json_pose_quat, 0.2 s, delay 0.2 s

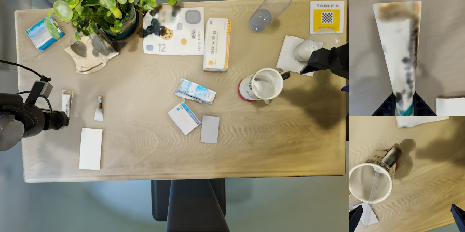R 388 -313 245, 0 0 -100, -40 -91 0, 102. L 309 419 45, 5 -1 -100, -18 -98 0, 20. Camera 333 25 699, -5 2 -100, -3 -100 -2
{"right": {"position": [0.388, -0.313, 0.245], "rotation": [0.000, 0.978, -0.207, -0.001], "gripper": 0.102}, "left": {"position": [0.309, 0.419, 0.045], "rotation": [0.004, 0.996, -0.088, 0.024], "gripper": 0.020}}

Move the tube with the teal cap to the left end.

{"right": {"position": [0.388, -0.314, 0.244], "gripper": 0.103}, "left": {"position": [0.308, 0.421, 0.028], "rotation": [0.003, 0.996, -0.087, 0.023], "gripper": 0.014}}
